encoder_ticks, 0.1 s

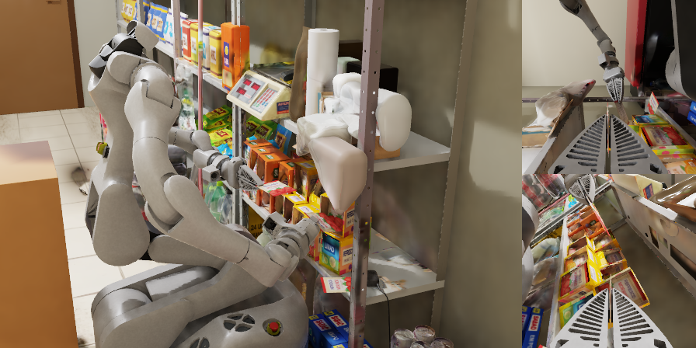R joints -100 -60 -4 -87 -24 52 -11, 432 -206 180, 66 74 -13, 45 -25 86, 4. L joints 78 50 16 -93 77 -59 38, 356 30 219, 22 -98 0, 1 0 -100, 4. Camera -303 -1646 915, 35 87 -34, 93 -37 0
913,1364,2002,1062,1779,2635,1924,4,2940,2622,2226,986,2919,1380,2476,4

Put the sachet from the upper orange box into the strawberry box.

929,1358,2016,1049,1693,2612,1913,3,2940,2622,2227,986,2919,1380,2476,2
